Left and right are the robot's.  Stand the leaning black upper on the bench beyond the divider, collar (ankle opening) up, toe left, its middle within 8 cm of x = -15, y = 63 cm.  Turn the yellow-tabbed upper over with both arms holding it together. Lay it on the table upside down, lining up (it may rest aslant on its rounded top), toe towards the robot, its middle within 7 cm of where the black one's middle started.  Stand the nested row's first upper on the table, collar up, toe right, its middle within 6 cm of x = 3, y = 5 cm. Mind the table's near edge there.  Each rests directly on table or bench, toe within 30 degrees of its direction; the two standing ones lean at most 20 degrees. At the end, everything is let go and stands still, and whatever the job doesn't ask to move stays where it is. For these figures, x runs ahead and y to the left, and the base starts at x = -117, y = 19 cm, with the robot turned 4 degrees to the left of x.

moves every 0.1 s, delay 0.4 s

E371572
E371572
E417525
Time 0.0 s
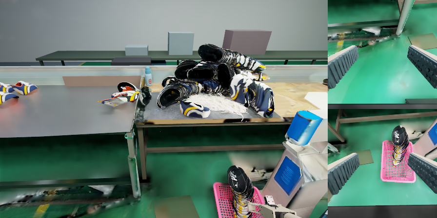C531 R607686351501574567600502496076e614640235 L390708337498573568600503500076e386642218 E494534

E478501
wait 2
R500500500500500500460 L500500500500500500460
R500500500500500500460 L500500500500500500460
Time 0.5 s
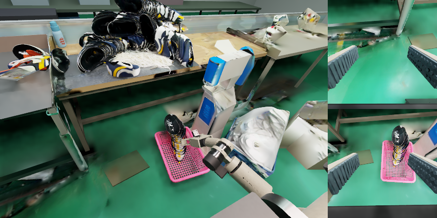C543 R551683384473574561592502538076e606636281 L360704281470573561591503541076e405638172 E474545

R500500500500500500464 L500500500500500500467
R500500500500500500483 L500500500500500500486
hold
hold
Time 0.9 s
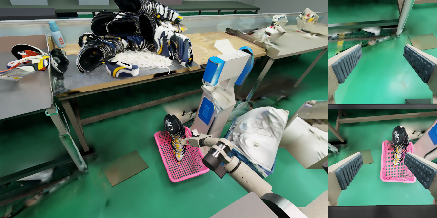C543 R550683384473574561592502539048e606636282 L359704281470573561591503541048e405638171 E474545

hold
hold
hold
hold
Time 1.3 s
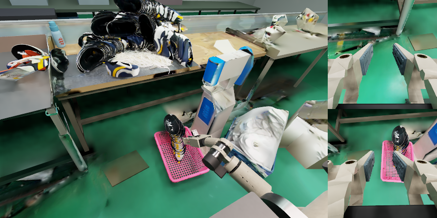C543 R550683384473574561592502539031e606637281 L359704281470573561591503541034e405638171 E474545

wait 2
R500498500501500501500e502500497
R498492499505499502500e506501489
R496484496510498504500e510502479
R493476490513497506500e515501470
R490468484515495507500e518499465
R488460477517493508500e520496461
R486454469517492509500e521493458
R484451463516490509500e521490459
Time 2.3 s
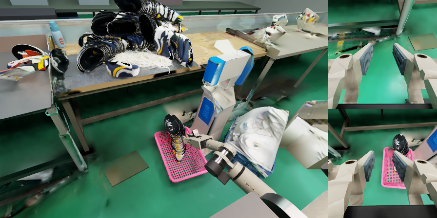C543 R547673382464559572590502543031e611636271 L359704280470573561591503541034e405638171 E474545

R484450459514489509500e520488462
R485453458512490508500e517486466
R487459462510491507500e514487471
R491469469507493505500e511489479
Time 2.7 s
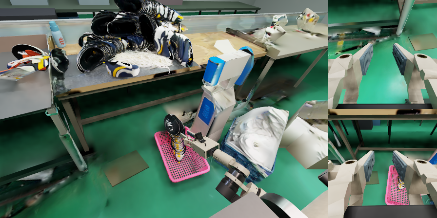C543 R541653370449535578584501554031e618634256 L359704280470573561591503541034e405638171 E474545

R495483481504496503500e507493488
R499495493e502497496
R501500500
hold
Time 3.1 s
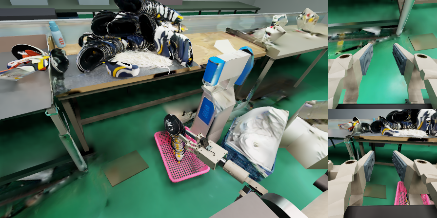C543 R535634354435516574576500566031e625629244 L359704280470573561591503541034e405638171 E474545

hold
hold
L501499503e499500502
L505494512502500497500e498500506
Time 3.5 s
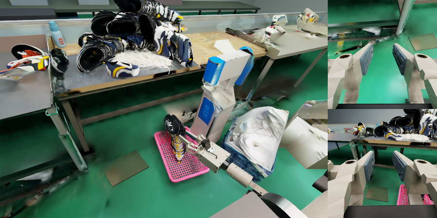C543 R534633352434515574574501567031e626628242 L359704280470573561591503542034e405638172 E474545

L509486523506501494500e496501510
L513478533508501492500e495501515
L518471541509502490500e493500521
L524462549511504489500e491500524
L529454553513505487500e490498527
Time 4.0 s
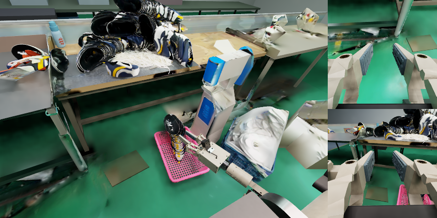C543 R534633352434515574574501567031e626628242 L362701286474572564591497541034e404639175 E474545

L534445556514507486500e489497530
L539435555514509486500e489495533
L544427552515510486500e489493533
L548420547516512486500e488491533
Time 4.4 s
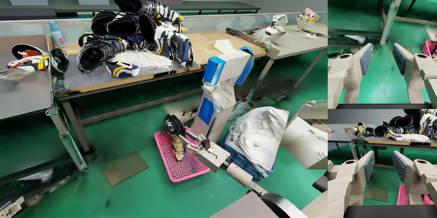C543 R534633352434515574574501567031e626628242 L373685307490563577590473534034e400638184 E474545

L551416539515514486500e488489533
L553413530515515488500e489488533
L553413520515516489500e490487530
L551417510513516490500e490486528
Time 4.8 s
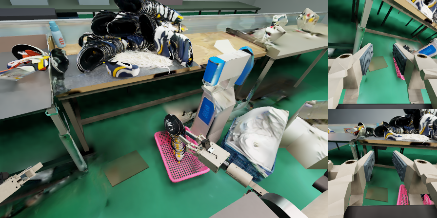C543 R534633352434515574574501567031e626628242 L393653329517543589585448510034e396635198 E474545

L548422502512515492500e491486526
L544430496511515494500e492486523
L537441492510513495500e494487519
L529453490508510496500e495490514
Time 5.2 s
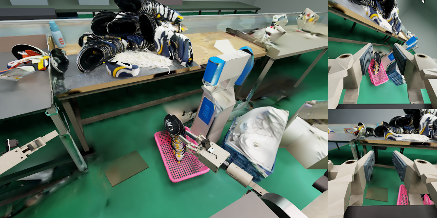C543 R534633352434515574574501567031e626628242 L417615338545518588572434477034e391630211 E474545

L521468491505508498500e497492511
L512482495503504499500e498495507
L504493499e499498502
hold
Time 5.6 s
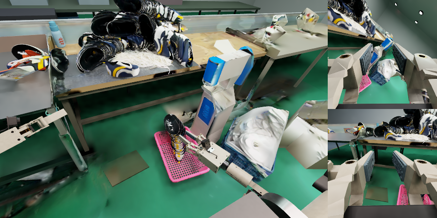C543 R534633352434515574574501567031e626628242 L435587335563500577558434453034e388625220 E474545

hold
hold
hold
B504503499
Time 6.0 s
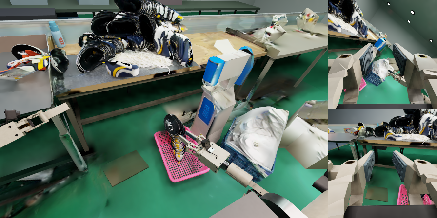C543 R534633352434515574574501567031e625628242 L437584334565498576557434450034e387624222 E474545

B508506500
B512509500
B514512501
B515513501
B515513501
B515513501
B515512501
B515512501
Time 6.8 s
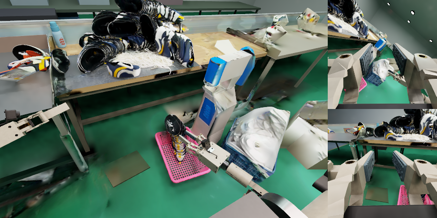C543 R531634355434515574575501567031e622628245 L433585337565499576557434450034e384624225 E474545

B515512501
B515513501
B515513502
B515513502
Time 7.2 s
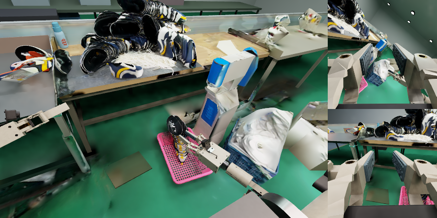C543 R532632353434515574575501566031e623627243 L435583336566499576556434450034e385622223 E474545

B515513502
B515513501
B515512501
B515512501
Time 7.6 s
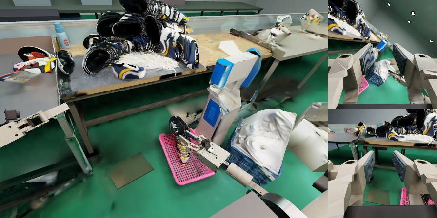C543 R532632352434515573574501567031e624627243 L434583334565499576557434450034e385623221 E474545

B515512501
B515513501
B515513502
B515513502
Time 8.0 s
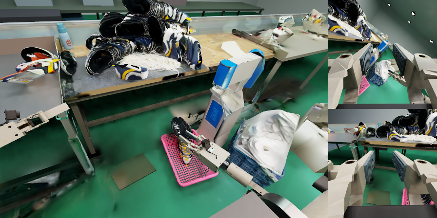C542 R538633358433515573574501568031e631628249 L441584338564499577557434451034e393623225 E474545

B515513501
B515513501
B515512501
B515512501
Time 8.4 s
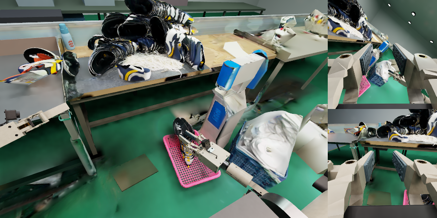C544 R531636354432515572573501568031e625631246 L434587334563499577558434451034e387626221 E474545

B515512501
B515513501
B515513502
B515513502
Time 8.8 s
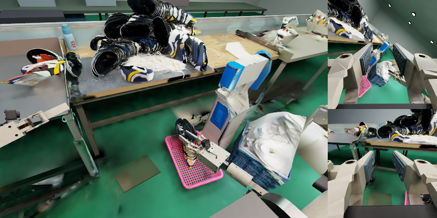C544 R532634353433515573574501567031e624629243 L434585333564499577557434451034e386625220 E474545

B515513502
B515512501
B515512501
B515512501
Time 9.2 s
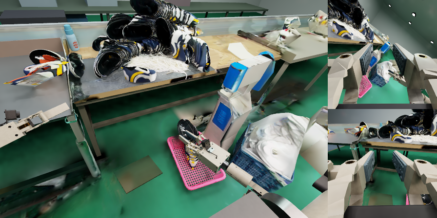C543 R535635353434515573574501567031e628630243 L438586334565499576557434451034e390625221 E474545

B515513501
B515513501
B515513501
B515513502
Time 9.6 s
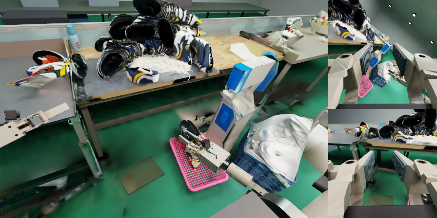C543 R530633352434515573574501567031e623628243 L433585334565499576557434451034e384624221 E474545

B515513502
B515513502
B515512501
B515512501
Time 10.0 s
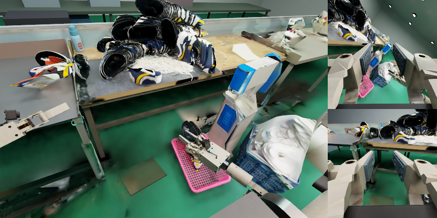C543 R532631354433515573574501567031e624626245 L435582335564499577557434451034e386622222 E474545

B515512501
B515513501
B515513501
B515513501
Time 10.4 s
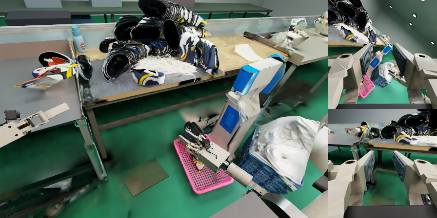C544 R530635353433515573574501567031e623630243 L433586334565499576557434451034e385625221 E474545

B515513502
B515512502
B515512502
B515512501
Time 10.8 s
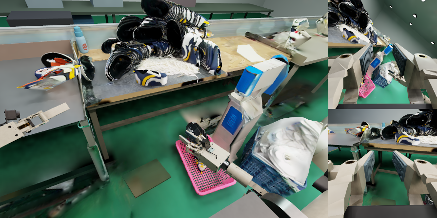C543 R528633354434515573574501567031e621628245 L431584336565499576557434450034e382624223 E474545

B515513501
B515513501
B515513501
B515513501
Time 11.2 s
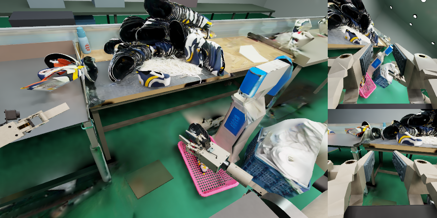C543 R535627355434515574574501567031e627622245 L438578337565499576557434450034e388618224 E474545

B515512502
B515512502
B515512501
B515513501
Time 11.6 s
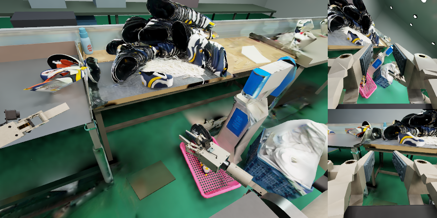C543 R532632352434515574575501567031e624627242 L435584334565499576557434450034e386623222 E474545

B515513501
B515513502
B515513502
B515513501
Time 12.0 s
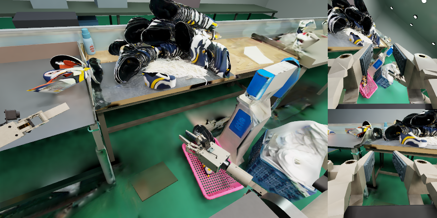C543 R534638354433515573574501567031e626633244 L436589335565499576557434451034e388629222 E474545

B515512501
B515512501
B515512501
B515513501
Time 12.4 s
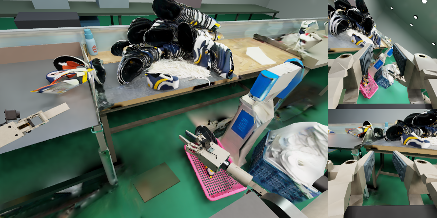C543 R531632352434515574574501567031e623627242 L433583334565499576557434450034e384622221 E474545

B515513501
B515513502
B515513502
B515512502
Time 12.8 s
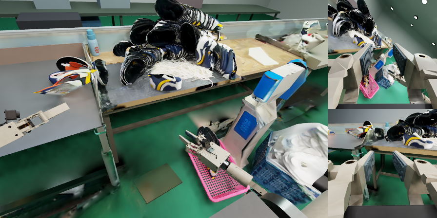C543 R529629349432515572573501568031e623624242 L432580329563499577558434452034e386619215 E474545

B515512501
B515512501
B515513501
B515513501
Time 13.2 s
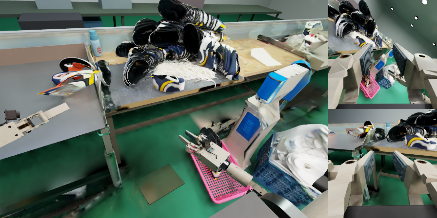C542 R530631351433515573574501567031e623626242 L433582333564499576557434451034e384621220 E474545

B515513501
B515513501
B515513502
B515512502
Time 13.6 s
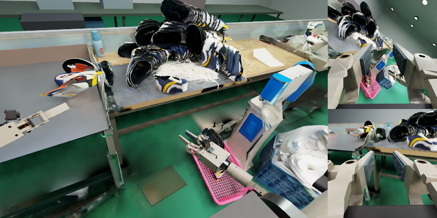C544 R536635350435515574575501566031e627630239 L439586333566499575556434450034e388625221 E474545

B515512501
B515512501
B515513501
B515513501
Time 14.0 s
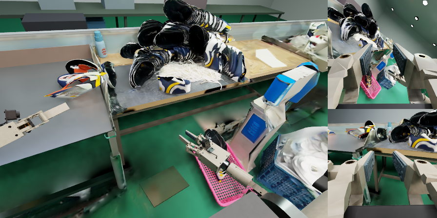C543 R531630353434515574575501567031e622625243 L433582335565499576557434450034e384621223 E474545

B515513502
B515513502
B515512502
B515512501
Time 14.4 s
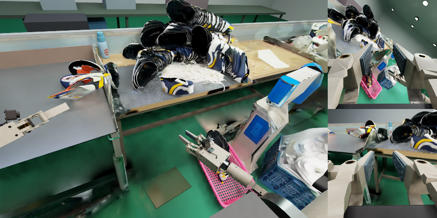C544 R531630348434515574575501566031e622625237 L434581330565499576556434450034e384621218 E474545

B515512501
B515513501
B515513501
B515513501
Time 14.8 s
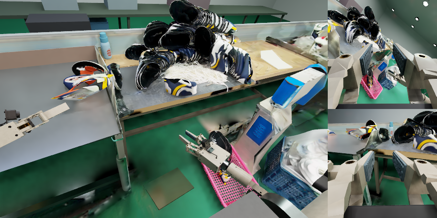C543 R530636352434515573574501567031e622631242 L433587334565499576557434450034e384627221 E474545

B515513501
B515512502
B515512502
B515512501
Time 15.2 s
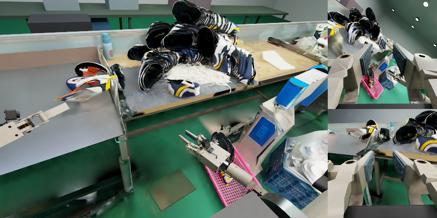C544 R532636352434515574575501566031e624631242 L435587334565499576556434450034e385627222 E474545

B515513501
B515513501
B515513502
B516513502
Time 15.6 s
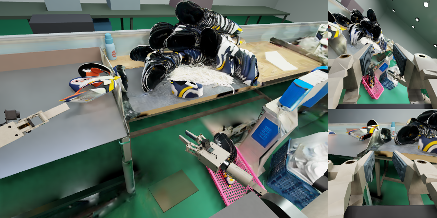C543 R532631353434515574575501567031e623626242 L435583335565499576557434450034e385622222 E474545

B515513501
B515512501
B515512501
B515512501
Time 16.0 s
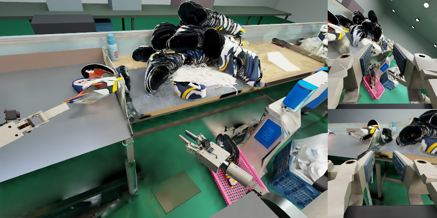C543 R530628352433515573574501567031e623623243 L433579333564499577557434451034e385619220 E474545

B515513502
B515513502
B515513501
B515513501
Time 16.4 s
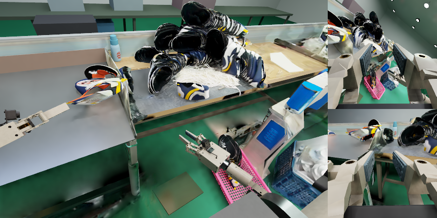C544 R534637354434515574574501567031e626632244 L437588336565499576557434450034e388627223 E474545

B515512501
B515512502
B515512501
B515513501
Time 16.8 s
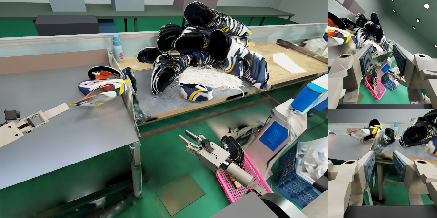C543 R530635350433515573574501567031e622630241 L433587331564499576557434451034e384626218 E474545

B515513501
B515513502
B515513502
B515512502
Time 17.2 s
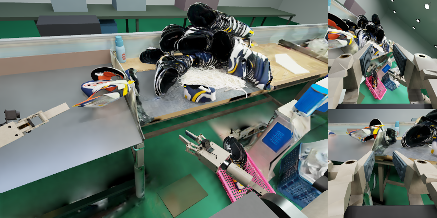C542 R534632357435515574575501566031e625627246 L437584340566499575556434450034e387623228 E474545

B515512501
B512509501
B508506501
B504504500
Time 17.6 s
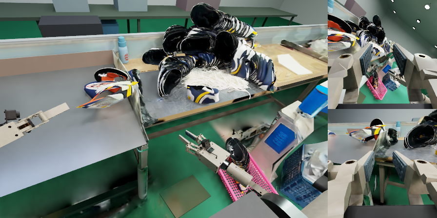C543 R529630354435515574575501566031e620625243 L431581337566499575556434450034e381621225 E474545

hold
hold
hold
hold
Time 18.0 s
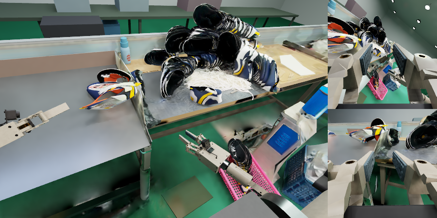C543 R533632355433515573573501568031e627627246 L436583335564499577557434451034e389623222 E474545

B506500500
B511499500
B516499500
B518499500
B519498500
B519498500
B519498500
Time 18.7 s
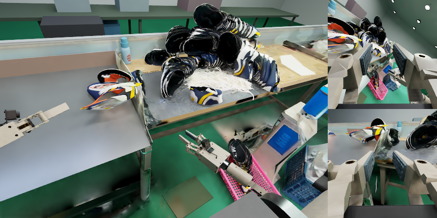C543 R535632353433515573574501567031e627627244 L437583334564499577557434451034e389622221 E474545

B519498500
B519498500
B519498500
B519497500
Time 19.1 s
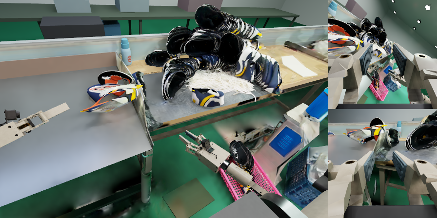C543 R532629357433515573574501568031e625624248 L435580338564499577557434451034e387620225 E474545

B519497500
B519497500
B519497500
B519497500
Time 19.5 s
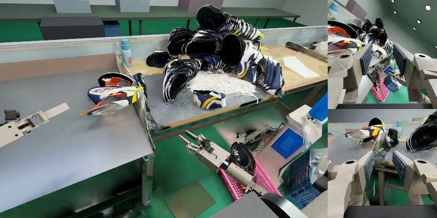C543 R533631355434515574574501567031e624626246 L435582337565499576557434450034e386621225 E474545

B519497500
B519497500
B519497500
B519498500
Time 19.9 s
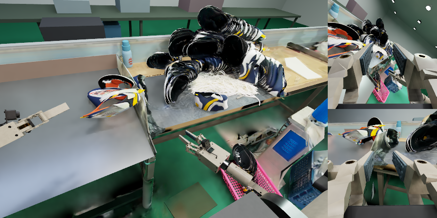C543 R534631355433515573573501568031e627626246 L437582335564499577557434451034e389622222 E474545

B519498500
B519498499
B519497499
B519497500
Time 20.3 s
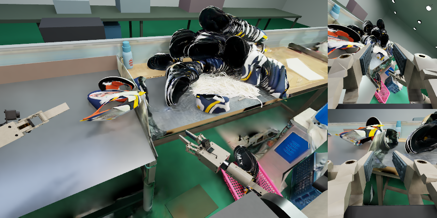C543 R532632354434515574575501567031e624627244 L435583336565499576557434450034e385622224 E474545

B519497500
B519497500
B519497500
B519497500
